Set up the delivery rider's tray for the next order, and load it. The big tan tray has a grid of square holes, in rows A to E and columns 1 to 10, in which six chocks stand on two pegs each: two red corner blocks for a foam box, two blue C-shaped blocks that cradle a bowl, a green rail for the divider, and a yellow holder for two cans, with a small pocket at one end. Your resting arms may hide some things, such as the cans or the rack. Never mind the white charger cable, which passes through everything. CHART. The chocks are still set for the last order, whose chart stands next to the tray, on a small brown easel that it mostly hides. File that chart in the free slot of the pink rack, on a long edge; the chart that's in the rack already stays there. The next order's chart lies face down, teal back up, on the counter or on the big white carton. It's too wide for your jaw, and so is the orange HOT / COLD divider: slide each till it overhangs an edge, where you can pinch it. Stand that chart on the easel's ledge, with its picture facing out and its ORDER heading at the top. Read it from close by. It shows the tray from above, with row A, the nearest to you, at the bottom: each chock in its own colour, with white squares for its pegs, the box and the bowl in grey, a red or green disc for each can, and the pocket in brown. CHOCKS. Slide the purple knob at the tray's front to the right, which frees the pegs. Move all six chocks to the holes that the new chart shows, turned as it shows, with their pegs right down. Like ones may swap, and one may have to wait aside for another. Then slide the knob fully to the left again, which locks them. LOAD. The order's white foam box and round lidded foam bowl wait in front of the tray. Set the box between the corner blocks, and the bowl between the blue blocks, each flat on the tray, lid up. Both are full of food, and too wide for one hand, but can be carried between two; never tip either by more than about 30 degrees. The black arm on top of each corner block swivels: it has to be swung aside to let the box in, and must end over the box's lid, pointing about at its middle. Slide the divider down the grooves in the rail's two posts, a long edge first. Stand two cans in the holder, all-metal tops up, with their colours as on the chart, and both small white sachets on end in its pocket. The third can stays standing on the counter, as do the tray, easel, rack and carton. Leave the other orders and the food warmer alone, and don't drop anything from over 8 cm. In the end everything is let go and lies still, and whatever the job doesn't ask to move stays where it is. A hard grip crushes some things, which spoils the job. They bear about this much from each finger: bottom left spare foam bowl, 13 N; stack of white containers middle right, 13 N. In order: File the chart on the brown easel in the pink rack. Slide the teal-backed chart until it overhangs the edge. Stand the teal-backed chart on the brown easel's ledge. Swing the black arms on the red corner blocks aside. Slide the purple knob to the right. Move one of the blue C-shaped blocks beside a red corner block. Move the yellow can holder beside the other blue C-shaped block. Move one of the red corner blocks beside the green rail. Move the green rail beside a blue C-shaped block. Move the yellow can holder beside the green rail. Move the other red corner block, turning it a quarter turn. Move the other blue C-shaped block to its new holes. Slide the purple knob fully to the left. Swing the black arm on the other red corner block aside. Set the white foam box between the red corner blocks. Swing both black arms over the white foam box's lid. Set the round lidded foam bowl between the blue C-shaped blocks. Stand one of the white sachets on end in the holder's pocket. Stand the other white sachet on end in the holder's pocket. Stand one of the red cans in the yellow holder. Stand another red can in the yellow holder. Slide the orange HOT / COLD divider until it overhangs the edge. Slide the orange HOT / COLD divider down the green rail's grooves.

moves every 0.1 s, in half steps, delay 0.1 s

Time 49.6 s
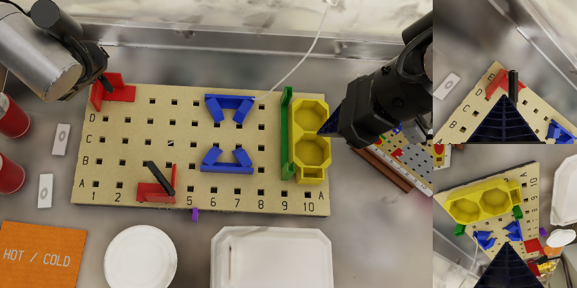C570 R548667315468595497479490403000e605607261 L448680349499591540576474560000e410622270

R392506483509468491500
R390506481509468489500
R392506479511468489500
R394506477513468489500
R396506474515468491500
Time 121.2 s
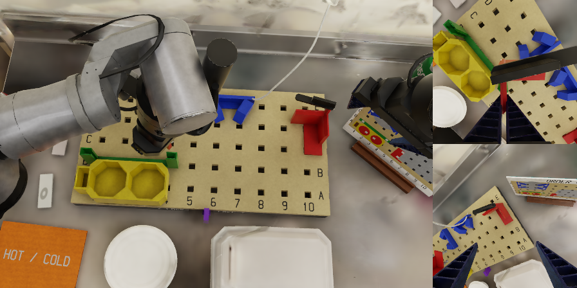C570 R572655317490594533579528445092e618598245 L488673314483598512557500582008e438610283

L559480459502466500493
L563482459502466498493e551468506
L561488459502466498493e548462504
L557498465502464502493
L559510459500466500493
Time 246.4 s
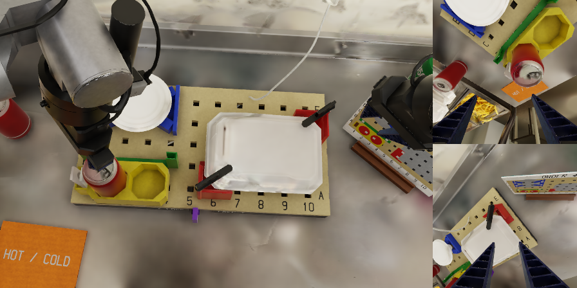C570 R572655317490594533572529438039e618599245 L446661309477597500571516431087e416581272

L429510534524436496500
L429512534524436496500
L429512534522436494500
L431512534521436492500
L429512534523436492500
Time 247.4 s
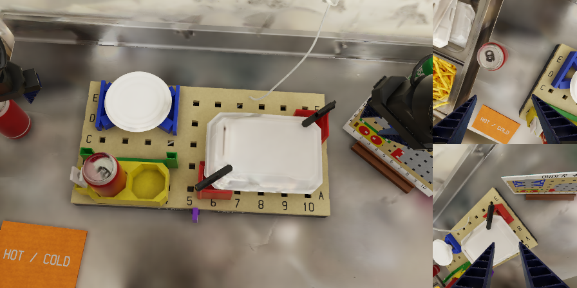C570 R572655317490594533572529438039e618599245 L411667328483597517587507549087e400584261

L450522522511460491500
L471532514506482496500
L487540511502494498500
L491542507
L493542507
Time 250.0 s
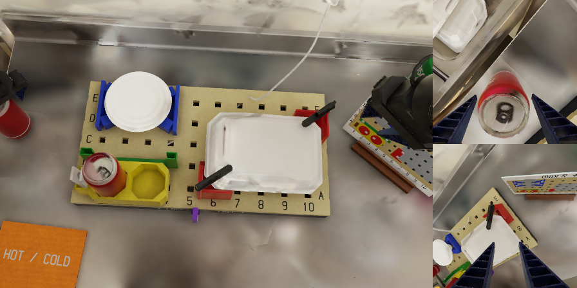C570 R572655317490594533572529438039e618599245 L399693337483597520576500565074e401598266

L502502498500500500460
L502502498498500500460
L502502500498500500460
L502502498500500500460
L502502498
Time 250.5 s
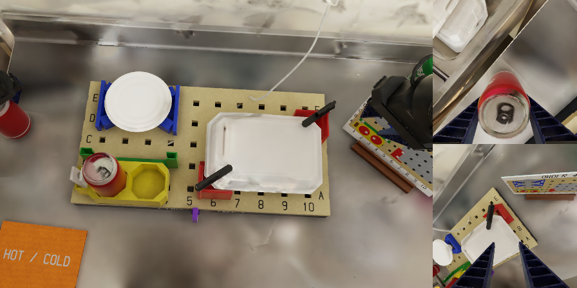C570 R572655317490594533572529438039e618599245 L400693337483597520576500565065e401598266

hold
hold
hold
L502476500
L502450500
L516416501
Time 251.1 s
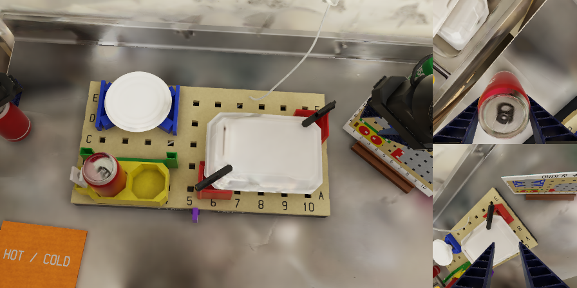C570 R572655317490594533572529438039e618599245 L400690335483597518576502565065e401595265

L532398497
L559404485504498500490
L574414478
L588424471504500500490
L588428471
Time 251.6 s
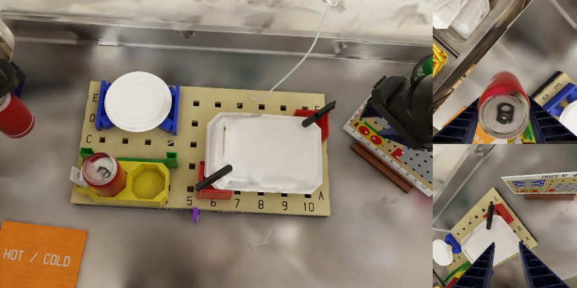C570 R572655317490594533572529438039e618599245 L414669328482597518573501568065e400586261

L590432467504500500490
L592434466504498500490
L592434466502498500490e517486511
L592434466502498500490e521488516
L592436466
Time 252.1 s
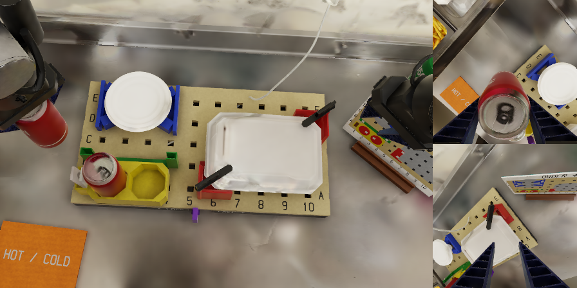C570 R572655317490594533572529438039e618599245 L437654318481597516571502571065e404579263

L592436466504500500490
L592434466506498500490
L590436467
L593448464504498500490
L597458462
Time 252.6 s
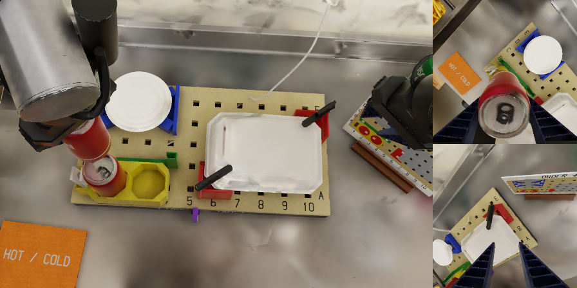C570 R572655317490594533572529438039e618599245 L461641307480597516568502573065e414574268

L584508467504498500490
L568550474
L535566483
L512560495
L500550502
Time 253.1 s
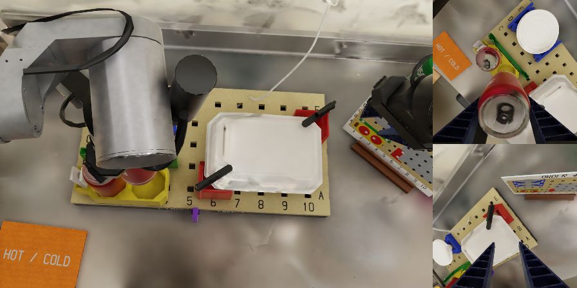C570 R572655317490594533572529438039e618599245 L475651301480596518568501574065e424575274

L500542502
L500538504
L500538502
L500540502
L500540504
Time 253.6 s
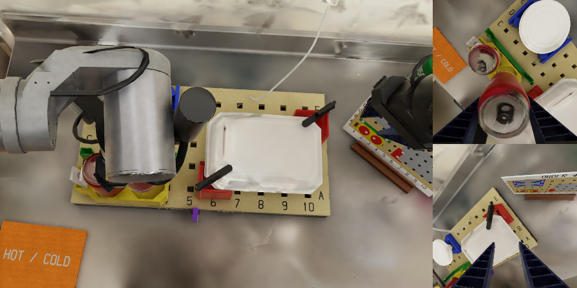C570 R572655317490594533572529438039e618599245 L475662301480596517568501574065e425580276

L500538502
L500536502
L500520504
L500504504
L500496506
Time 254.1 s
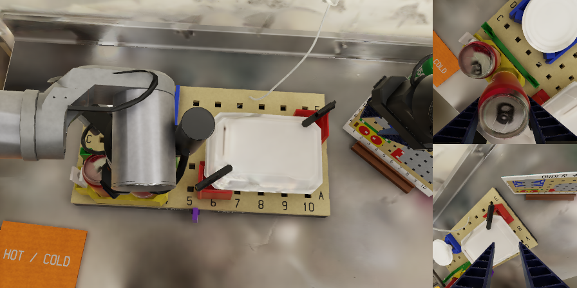C570 R572655317490594533572529438039e618599245 L474670300480596517568501574065e425584278

L500496506
L500496506
L500496506
L500496504
L502496502
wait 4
L500514502
L498526502
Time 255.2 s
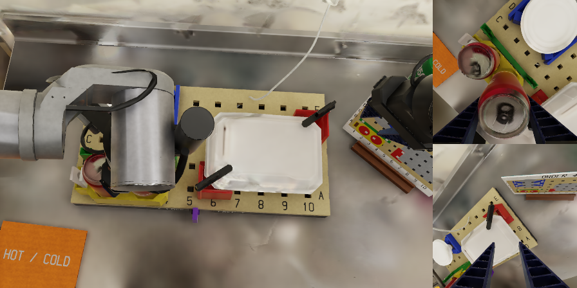C570 R572655317490594533572529438039e618599245 L475670302481596519568499573065e425584278

L496530496
L496524496
L498522496
L498524496
L498526494
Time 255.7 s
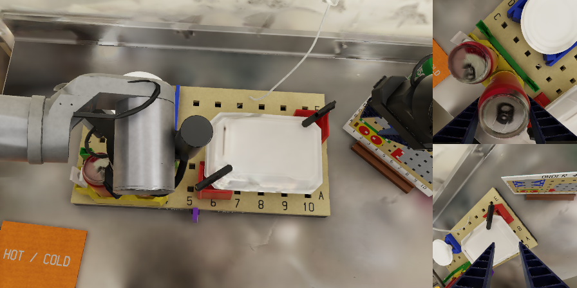C570 R572655317490594533572529438039e618599245 L475675302480596519568500574065e425586279

L496526496
L496524496
L498520496
L498518496
L498518498
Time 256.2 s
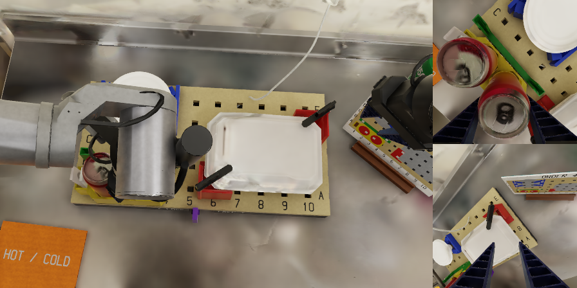C570 R572655317490594533572529438039e618599245 L475680301480596519568500573065e426589280

L498518500
L498516500
L498510500
L498506498
L498504498
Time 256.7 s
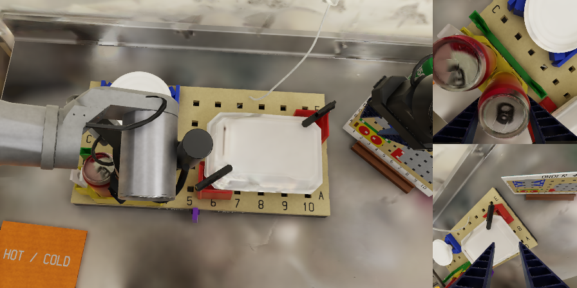C570 R572655317490594533572529438039e618599245 L475683301480596518568500573065e426590280

L496504498
L496504498
L498502498
hold
hold
L498500500498498500514
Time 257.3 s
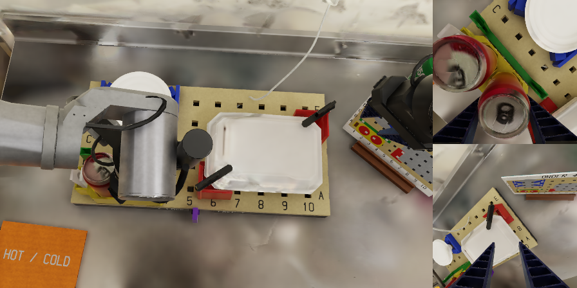C570 R572655317490594533572529438039e618599245 L475683301480596518568500574065e426590280

L498500500498498500511
L500500500500500500508
hold
hold
hold
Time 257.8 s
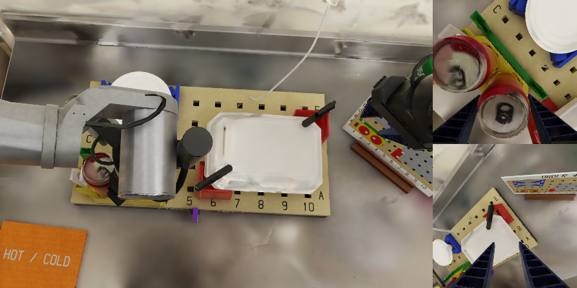C570 R572655317490594533572529438039e618599245 L474683301480596518567500574075e427589280

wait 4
L506476496
L511450491
L515430491
L515426489
L501414492502498500525
L489404493502496500525
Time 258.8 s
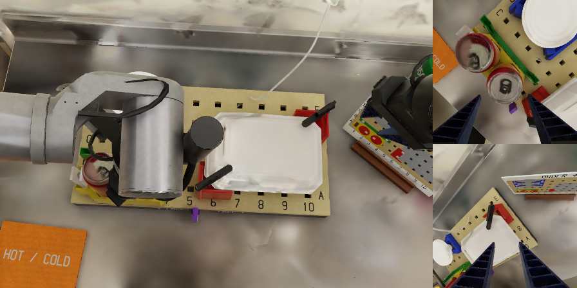C570 R572655317490594533572529438039e618599245 L477666298480597517567501575086e425582277

L452424482500486504514
L421450470501478508500
L405496462499476512500
L404528460499476512500
L400550456499474512500
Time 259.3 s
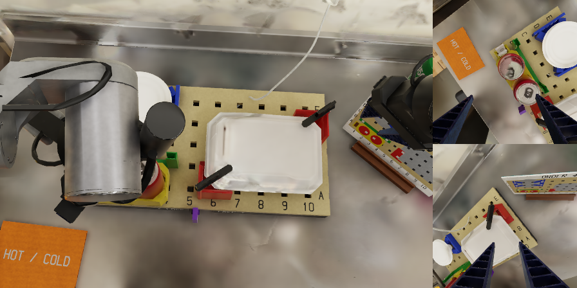C570 R572655317490594533572529438039e618599245 L458658291471595512551505586099e414577269

L402554456499474512500
L404556454499476512500
L404554456499476512500
L406558455499476512500
L408562455501476514500
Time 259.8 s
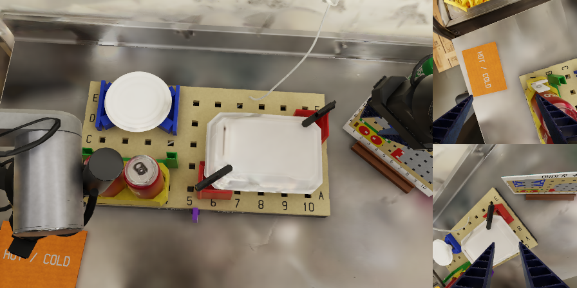C570 R572655317490594533572529438039e618599245 L433671282459591506529507596099e402582262

L416574457501478512500
L424582460499482510500
L439594465499486508500
L452602472498488506500
L470592478496492504500e495572508
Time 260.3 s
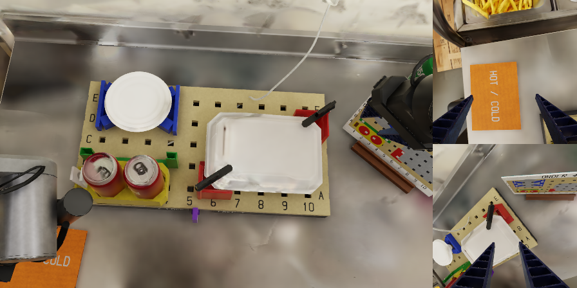C570 R572655317490594533572529438039e618599245 L416694274451587501513506599099e396592260

L483578487498496504500e497572506
L495544492
L500512494
hold
hold
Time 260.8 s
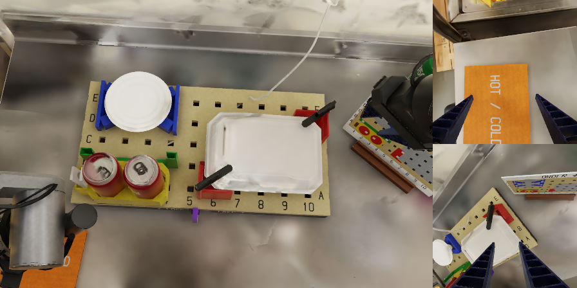C570 R572655317490594533572529438039e618599245 L414703272449586500512507599099e397602261

hold
L500518500
L500536500
L500534496
L498524496
L498516498e495522492
L498512496e493522491
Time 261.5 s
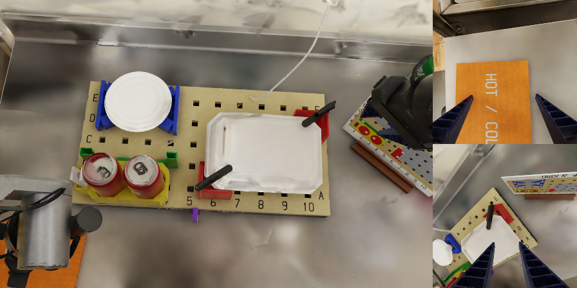C570 R572655317490594533572529438039e618599245 L414710273449586500512507599099e397606262

L500506480498494500500
L499502464498490500500
L502500454498486500500
L502500452500484500500
L502502472500490500500
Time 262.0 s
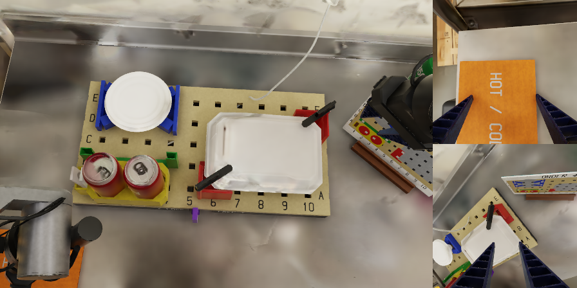C570 R572655317490594533572529438039e618599245 L414710265450586495501507600099e396608260

L500502476498490500500
L502500472498488500500
L504500470498488498500
L502500480498492498500
L501500484500494500500
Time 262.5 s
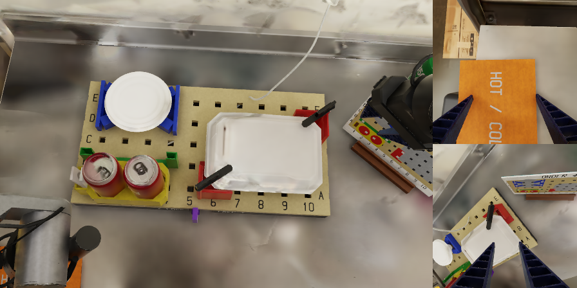C570 R572655317490594533572529438039e618599245 L415710260451586490492508599100e395609259

L503502484500492500500
L501500482498492500500
L503500482498492500500
L503502482500492500500
L503500484500494500500
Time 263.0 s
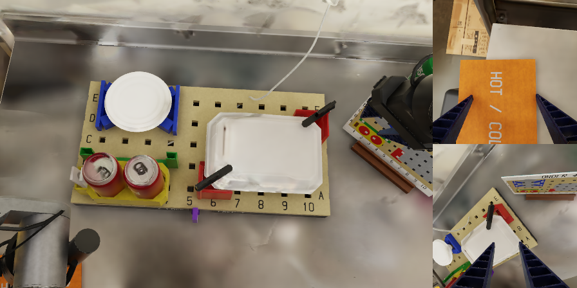C570 R572655317490594533572529438039e618599245 L415711256451586486485507599100e395609259

L501500490
L500500496
hold
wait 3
L504474502498500498500
L506450505
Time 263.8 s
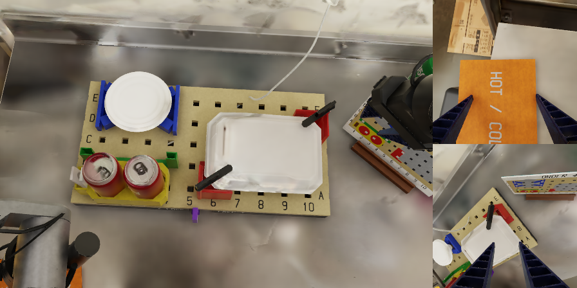C570 R572655317490594533572529438039e618599245 L415709254452586484483509598100e395608259

L546452522495504484460
L584466525485508469460
L599474532485512463460
L597478528487514463470
L594478518487514463482
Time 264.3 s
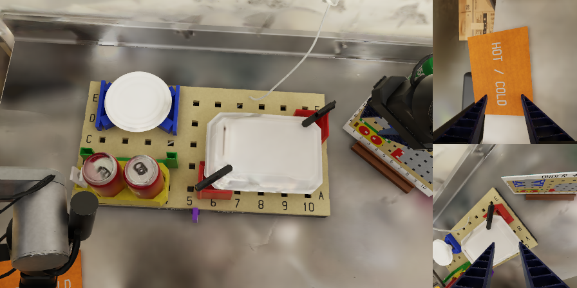C570 R572655317490594533572529438039e618599245 L435700258473593476496524597043e395602259

L587476513489516463493
L581476509491518463500
L577476506491518463500e498510498
L572476502491518463500e494512495
L570476496491516461500
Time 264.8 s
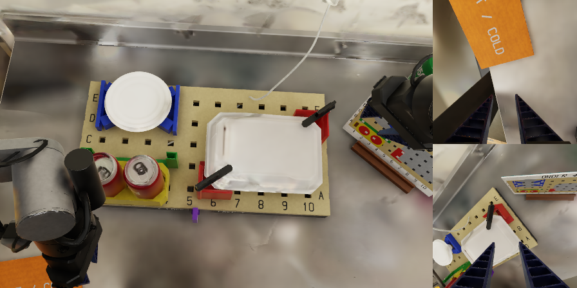C570 R572655317490594533572529438039e618599245 L456693259501594467523532592036e395602260

L564476495493516460500
L558478495495516460500
L554478494497516460500
L550478494497514460500
L546480492499514460500
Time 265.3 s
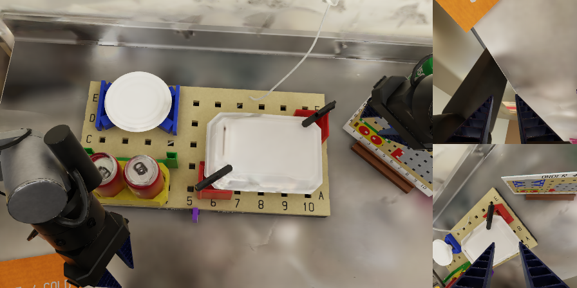C570 R572655317490594533572529438039e618599245 L472686256530586460549522584036e393604257

L542482493501512460500
L537482491503510458500
L535484491505508457500
L531486491505504459500
L527486492507502459500
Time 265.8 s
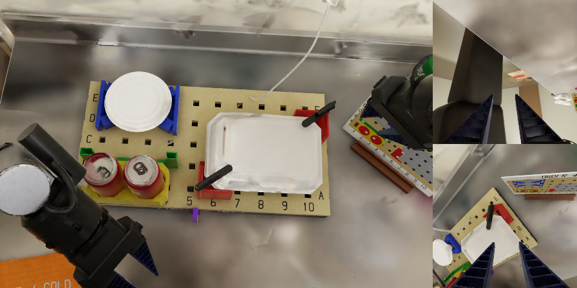C570 R572655317490594533572529438039e618599245 L482681253558570458562497579036e389608251

L523488492509500459500
L519490490511498459500e482532457
L515492493511494459500e482532451
L513494493513490459500
L510496495515484463500
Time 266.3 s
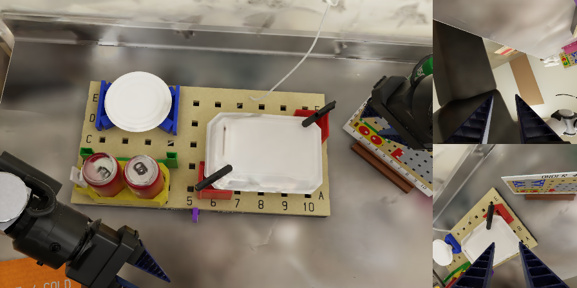C570 R572655317490594533572529438039e618599245 L488677251582546466552464577036e385615240

L506498496515482465500
L500500496517480468500
L498502498520476470500
L492504501520472474500
L486506503518468478500
